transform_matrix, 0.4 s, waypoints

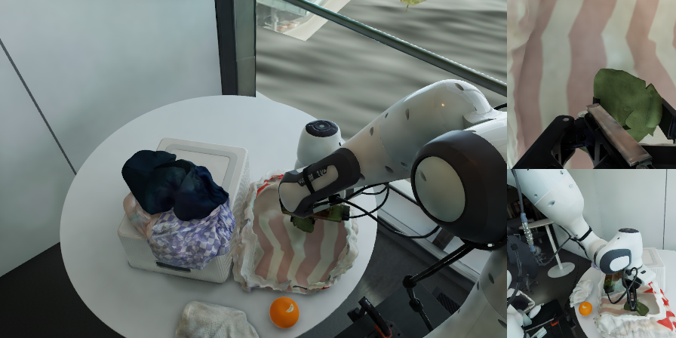R 480 -73 94, -1 2 -100, 66 75 1, 56. Camera 60 336 969, 56 -33 -76, -51 -86 0
matrix: -0.753 0.658 -0.013 0.480 0.657 0.753 0.019 -0.073 0.022 0.006 -1.000 0.094; gripper: 0.056

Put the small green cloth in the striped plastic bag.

matrix: -0.737 0.676 0.002 0.477 0.676 0.737 0.004 -0.077 0.001 0.004 -1.000 0.050; gripper: 0.018
